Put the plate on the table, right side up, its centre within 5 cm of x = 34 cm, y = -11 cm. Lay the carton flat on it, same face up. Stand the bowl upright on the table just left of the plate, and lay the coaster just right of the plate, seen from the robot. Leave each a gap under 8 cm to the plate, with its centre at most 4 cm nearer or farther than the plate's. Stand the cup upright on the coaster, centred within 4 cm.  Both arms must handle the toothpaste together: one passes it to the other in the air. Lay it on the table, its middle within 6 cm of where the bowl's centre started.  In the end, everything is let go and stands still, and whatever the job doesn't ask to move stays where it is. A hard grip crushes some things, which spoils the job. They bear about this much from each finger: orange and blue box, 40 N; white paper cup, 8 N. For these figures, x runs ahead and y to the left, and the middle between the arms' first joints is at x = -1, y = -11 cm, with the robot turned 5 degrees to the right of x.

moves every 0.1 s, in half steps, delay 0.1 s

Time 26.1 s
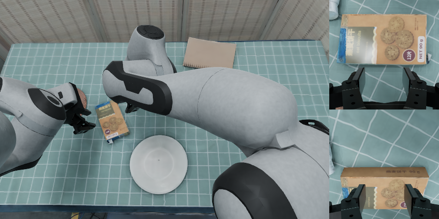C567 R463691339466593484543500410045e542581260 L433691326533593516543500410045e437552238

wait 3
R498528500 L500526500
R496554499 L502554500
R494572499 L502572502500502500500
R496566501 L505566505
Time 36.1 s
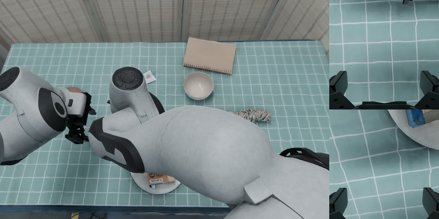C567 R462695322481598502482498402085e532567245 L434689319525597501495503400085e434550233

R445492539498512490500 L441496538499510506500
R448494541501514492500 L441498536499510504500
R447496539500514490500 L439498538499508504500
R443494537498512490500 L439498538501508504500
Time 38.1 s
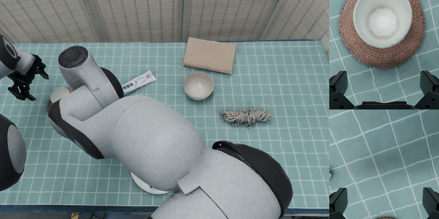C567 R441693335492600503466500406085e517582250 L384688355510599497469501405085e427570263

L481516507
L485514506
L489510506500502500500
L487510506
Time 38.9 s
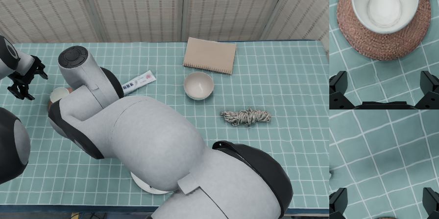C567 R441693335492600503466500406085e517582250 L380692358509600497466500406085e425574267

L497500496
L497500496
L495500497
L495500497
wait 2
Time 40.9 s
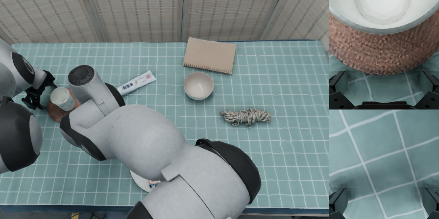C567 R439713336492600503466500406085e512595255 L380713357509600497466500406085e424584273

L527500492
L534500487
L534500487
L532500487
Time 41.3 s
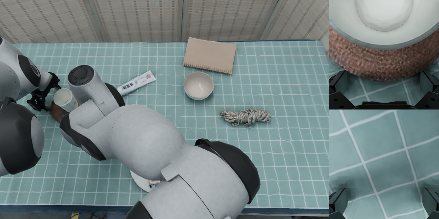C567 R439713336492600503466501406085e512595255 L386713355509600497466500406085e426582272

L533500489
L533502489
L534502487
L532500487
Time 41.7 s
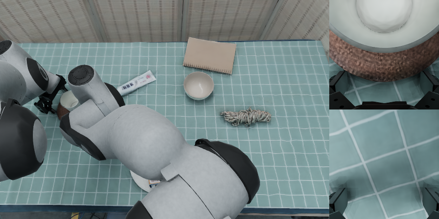C567 R439714336492600503466500406085e512595255 L393713353509600497466500406085e429579271

L534500487
L533500489
R498500500 L521500493
R496500501 L508500497
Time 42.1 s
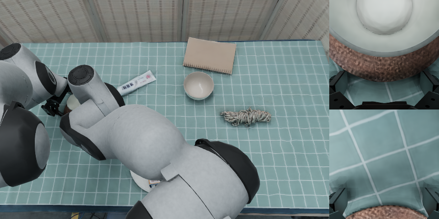C567 R438714336492600503466500406085e512596255 L400713350509600497466500406085e431576269

R496502501 L500502498
R494504501 L502504498
R494502501 L506504499
R492500503 L508502497
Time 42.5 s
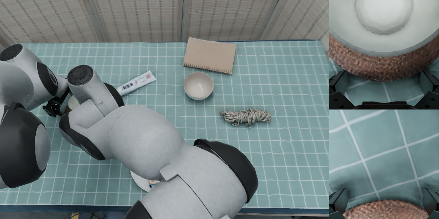C567 R438714336492600503466500406085e511596255 L400713350509600497466500406085e432576268

R492500503 L510504496
R492500503 L510504496
R490496504 L512504496
R486492504 L515504494
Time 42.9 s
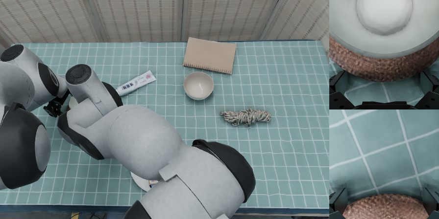C567 R437714337493600503466500406085e511597255 L401713349508600498466501406085e432576268

R486490504 L515500494
R488488504 L515498494
R488478504 L515488494
R488470504 L515478494
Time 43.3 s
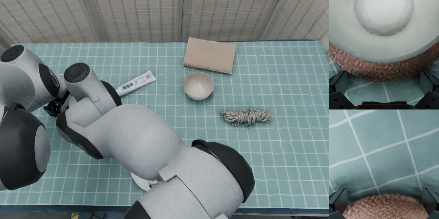C567 R437713337494600502466500406085e511597255 L401713350508600498466501406085e432575268

R488454502 L515464494
R488448502 L515456492
R488466500 L515474492
R488488500 L515494492
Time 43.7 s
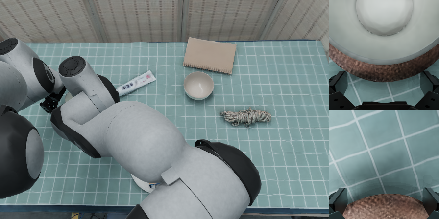C567 R437705337494600503466500406085e512594254 L401705350508600499466502406085e432571265

R488504502 L515510492
R486500504 L513506494
R486494504 L514500496
R486492504 L513502494
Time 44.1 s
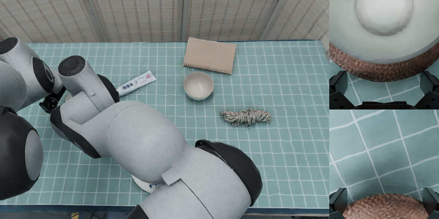C567 R437705337494600502466500406085e512592253 L401705349508600498466501406085e433570264

R486494504 L513502494
R486494504 L513502494
R486494504 L513502494
R486494504 L513502494
R486494504 L513502494
R486494504 L513502494
R486494504 L513502494
R505474493501504504500 L535482489498506498500
R526454484501510504500 L556462485498510498500
R544450473503512504500 L578460478496512499500
R546466471505512505500 L579474474496512499500
R544488469505512505500 L576494470496512501500
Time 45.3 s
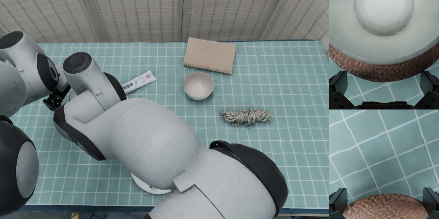C567 R445698333495600502460500408085e517582250 L410698348508600498459501409085e435566259

R546490471503514506500 L579494474498514500500
R548486472503514504500 L583494473498514498500
R549486474503512504500 L581496473498512498500
R547490475505512503500 L579500472498510498500
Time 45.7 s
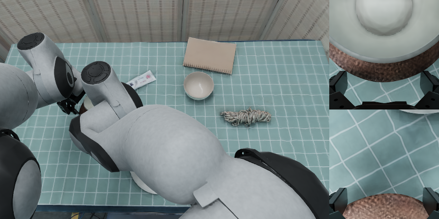C567 R458697325495600502451499413085e522572244 L425697344507600497450501413085e439562255

R549492474505512505500 L581500471498510498500
R549490474505512505500 L580500469498512498500
R549490474503510504500 L580498469498512500500
R547490477503510504500 L579498472498510500500
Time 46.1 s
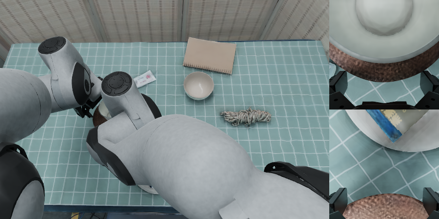C567 R470696319495600503444500417085e528565239 L439696340507600496443501418085e442560251

R547490478505512503500 L579498472498510498500
R547490478505512503500 L579500472498512498500
R547490477505512503500 L578500470498512500500
R547490478505510503500 L578500470496510501500
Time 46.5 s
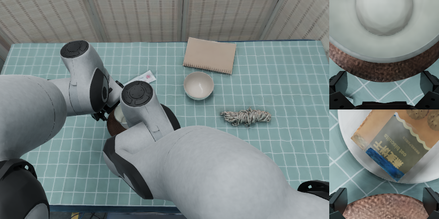C567 R483696312495600504437500423085e533559234 L453696336507600496436501423085e445559248

R547490478505510503500 L578498470496510499500
R547490478505512503500 L578498470496512499500
R548490480505512503500 L576498470498512500500
R548490480505510503500 L578498468498510500500
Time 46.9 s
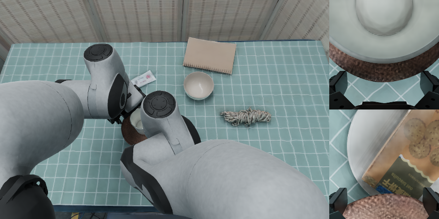C567 R495695306495600504430500428085e538554228 L468695332506600495430501429085e448558246

R548490480505510503500 L576498468498510500500
R548490480505512503500 L576498468498510500500
R548490482505512503500 L578500468498512500500
R548490482505512503500 L578500470498512500500
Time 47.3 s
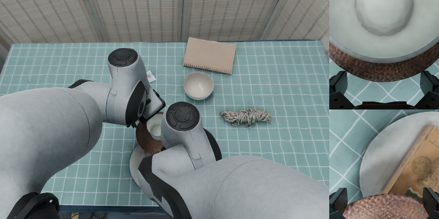C567 R507695299496600505425500434085e542551223 L482694328505600495424501434085e452558244

R548488484505510503500 L576500470496510499500
R548488484504510501500 L576500468496510501500
R548488484504510501500 L576500470498510500500
R548490484504512501500 L576500468498512500500
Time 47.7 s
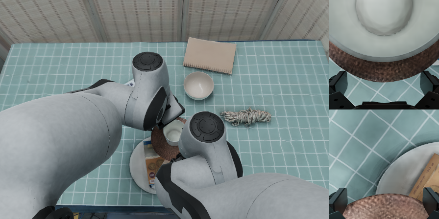C567 R519694293496600505420499441085e547548217 L496694324505600494419501441085e455558243

R548490484506510501500 L576502468496510501500
R548490486506510501500 L576500468496510501500
R550490486506512501500 L578500468496512501500
R548492486504512501500 L576504466498512500500
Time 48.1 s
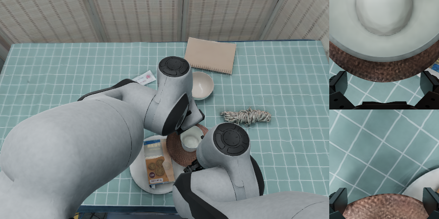C567 R531694288497600505415500448085e551546211 L511693320505600494415501448085e460560243

R547496487504512501500 L574508468498512500500
R547504489504512501500 L574516468498512500500
R547510489506512501500 L574522468496512501500
R543522491506510501500 L568536469496510501500
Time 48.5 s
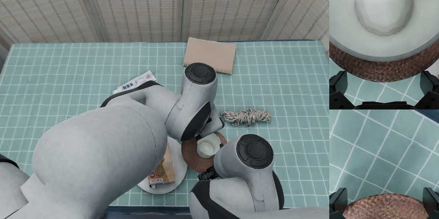C567 R542695282497600505410499456085e554546208 L525695316504600494410501456085e465563244

R538532494506510501500 L560544470496510501500
R517522505504506501500 L535530478498506500500
R509522509504506501500 L528528484498506500500
R507520509506508501500 L526528484498508500500
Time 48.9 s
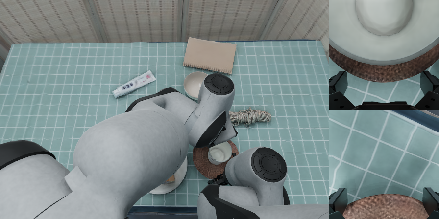C567 R549702278497600506408499462085e554547214 L534702313504600493408501462085e470568247

R513530506506508499500 L533538481498508500500
R507518509504504499500 L524528482
R500510516 L512518486
R500510516 L510518486
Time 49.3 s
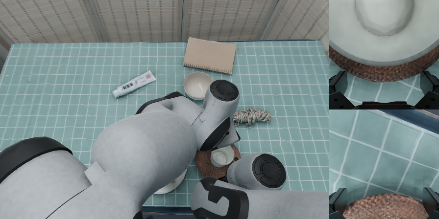C567 R551707276497600506406500465085e551549221 L538707312503600493406501466085e473572249

R502518514 L512524484
R502514514 L512522486
R500508516 L510516486
R500506514 L510512484
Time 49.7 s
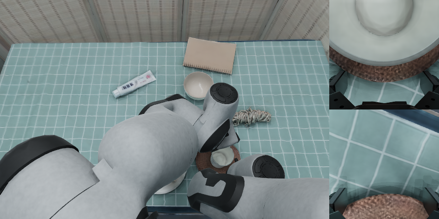C567 R551711276497600506406499465085e550551226 L538711312503600493406501465085e474574250

R500508514 L510516484
R499510516 L510516486
R499504516 L508512487
R499498516 L508508487
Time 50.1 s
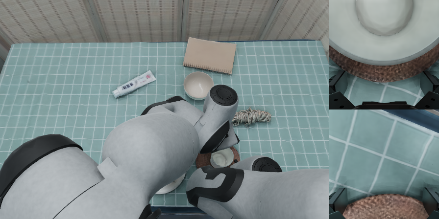C567 R552713276497600506406499465085e551553229 L538713312503600493406501465085e475575251

R499494516 L508508487
R499494516 L508508487
R499494516 L508508487
R499494516 L508508487
R499494516 L508506487
R499494516 L508506487
R499494516 L508508487
R499494516 L508508487
R499494516 L508508487
R499494516 L508506487
R499494516 L508508487
R499494516 L508508487
R501496506 L504504497
R506498497 L499502508
R507486493 L500482510
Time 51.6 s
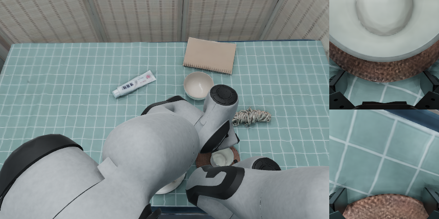C567 R552713276496600507406499465085e552553229 L538713312503600493406501465085e475575250

R508478487 L498464512
R504444487 L497428509
R502420490 L496406503
R502402490e537456334 L491412509500496502500
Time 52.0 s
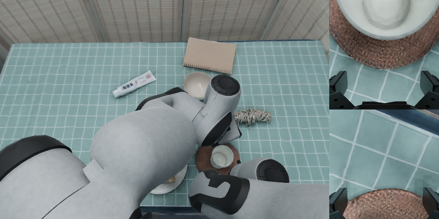C567 R552707276497600508406500465085e552549220 L539703314504600492406501465085e472571249

R506394487e537470320 L487432520502490500500
R508394489e524484326 L482472539506480499500
R504410489 L477488548508474497500
R497450494 L482496539508478497500
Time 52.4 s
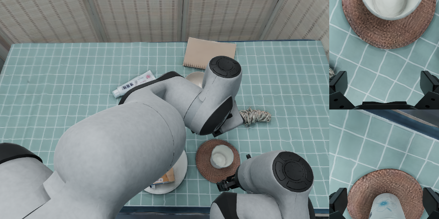C567 R553687275497600509406500465085e557544190 L536690320505600495410502456085e467565245

R500482498 L480494544508476497500
R502496498 L476492554510468496500
R501504496 L470490565511466494460
L472492565511466494460
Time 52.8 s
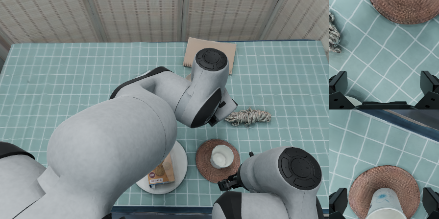C567 R553682275497600508406500465085e557545182 L531688330508600503422508438083e466565246

L476494556509468495460
L481494547508474497469
L486496539506480497478
L494498523504488499487
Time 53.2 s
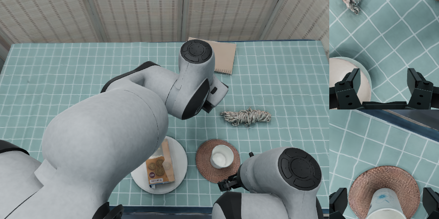C567 R553683274497600508406500465085e557545182 L525687341511599511437515424051e466566248

L495500519504490499500
L493498519504490499500
L490498524504490499500
L493500519502490500500
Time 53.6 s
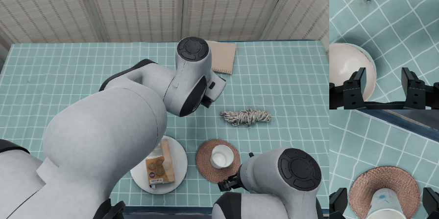C567 R553683274497600508406500465085e557545182 L524686345510598515444518419042e466566248

L497500517502492500500
L496500515504494499500
L494498515504492499500
L494500515502492500500
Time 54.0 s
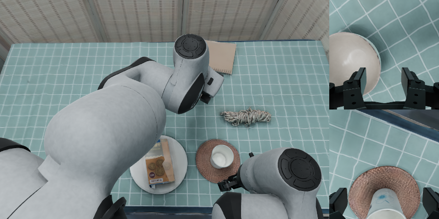C567 R553683274497600508406500465085e557545182 L522685348510598517449520417042e466567249

L498500510
L499502506
hold
hold
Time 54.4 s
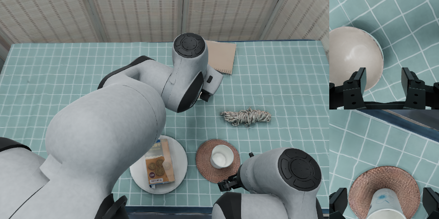C567 R553683274497600508406500465085e557545182 L522685350510598518451520415042e467568250

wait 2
L505524507
L508548513
L511564517
L510560515
L506544513
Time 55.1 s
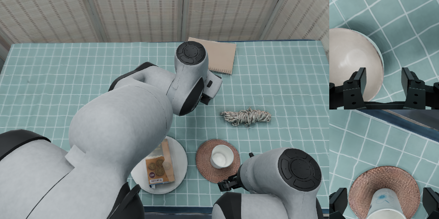C567 R553683274497600508406500465085e557545182 L523696352509598518451520415042e470573253

L505540509
L503530508502500498460
L505520505502500498460
L502506502500500500461
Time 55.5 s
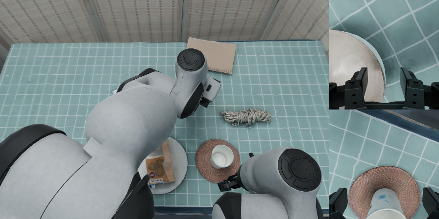C567 R553683274497600508406500465085e557545182 L524703353510598518451521415035e472578257

L500500502498500500470
L500498502500500500479
L500500500500500500487
L500502498500500500494
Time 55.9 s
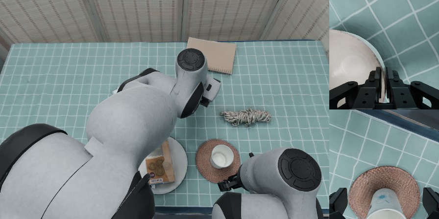C567 R553683274497600508406500465085e557545182 L524703354510598518451521415005e472579257

L497504496500500500495
L497492496500500500495
L497480496
L500448498
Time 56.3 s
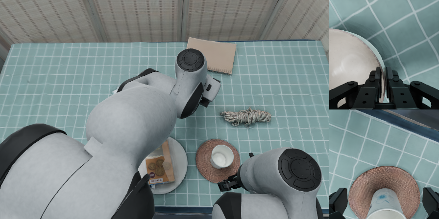C567 R553683274497600508406500465085e557545182 L524703354510598518451521415005e471578257

L500422502
L498442502
L498482500
L500512502
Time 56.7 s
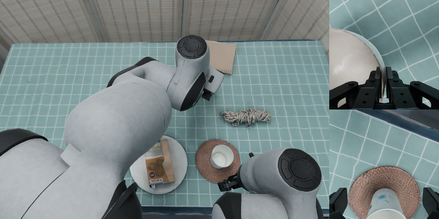C567 R553683274497600508406500465085e557545182 L524691353510598518451520415005e469572253

L503502506
L503488506
L500490502
hold
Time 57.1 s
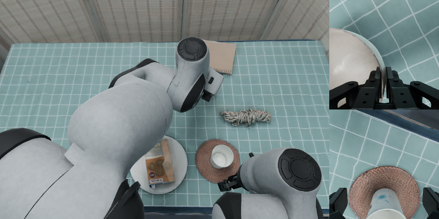C567 R553683274497600508406500465085e557545182 L524692354510598518451521415005e469573254

hold
hold
hold
hold
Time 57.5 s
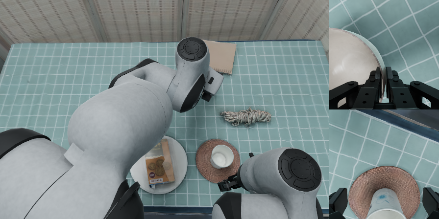C567 R553683274497600508406500465085e557545182 L524692354510598518451521415005e469572253

L479498481500484500495
L457498460500470500495
L445496444500466502495
L447494446500464500495
L450496451500464500495
